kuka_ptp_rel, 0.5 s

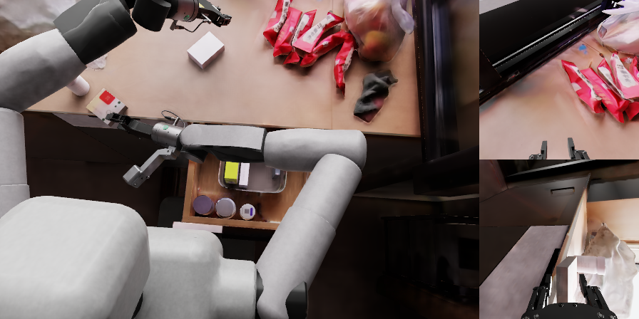R joints 76 30 -108 -110 -11 11 -3, 349 187 21, 28 91 -30, 19 25 95, 41. L joints -98 10 98 -60 -107 45 10, 639 -76 99, 51 -43 -75, -65 -76 -1, 32. Camera 108 -161 759, 22 2 -98, 7 -100 0

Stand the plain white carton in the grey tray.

R: PTP_REL {A1 -1.49, A2 -5.81, A3 0.75, A4 5.77, A5 0.53, A6 0.08, A7 -0.06}
R: GRIP(40.8)
L: GRIP(30.4)
